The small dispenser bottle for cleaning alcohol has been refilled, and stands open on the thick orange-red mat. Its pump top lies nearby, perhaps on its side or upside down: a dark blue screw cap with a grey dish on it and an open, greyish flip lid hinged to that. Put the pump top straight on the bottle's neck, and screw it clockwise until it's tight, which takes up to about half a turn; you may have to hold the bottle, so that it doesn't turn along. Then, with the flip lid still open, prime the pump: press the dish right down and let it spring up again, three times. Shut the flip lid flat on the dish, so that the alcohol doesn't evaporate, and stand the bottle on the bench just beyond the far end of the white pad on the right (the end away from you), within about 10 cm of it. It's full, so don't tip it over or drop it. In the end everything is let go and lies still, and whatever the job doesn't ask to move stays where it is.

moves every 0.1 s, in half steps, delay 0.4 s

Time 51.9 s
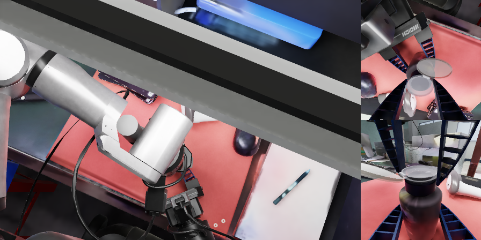C577 R489737278463509593593500537055e536692160 L490722275500600501402500520047e435627299

L500498500499536498500
L500498500500508500500
hold
hold
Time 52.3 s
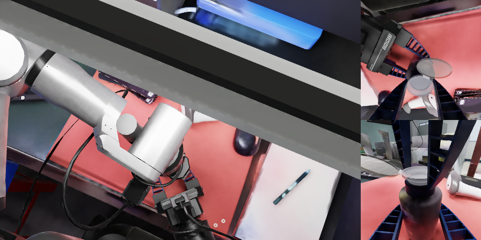C577 R489736278463509593593500537055e536692160 L490722275500600501419500559047e435627299

hold
hold
L500502500
L500504500
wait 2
L502502499500534500500
L502502499500568500500
L502500499500578500500
L502498499499578498500
L502500499499580498500
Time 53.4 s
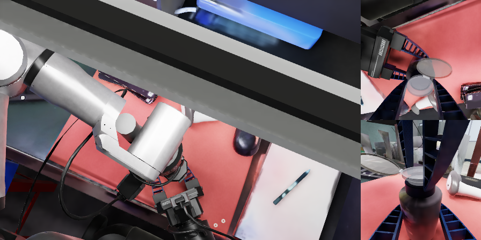C577 R489736278463509593593500537055e536692160 L490722275500600501433500574047e434626299

L502500499500578500500e494512500
L502498499500578500500e494514502
L502500499498578501500
L502500499497578499500
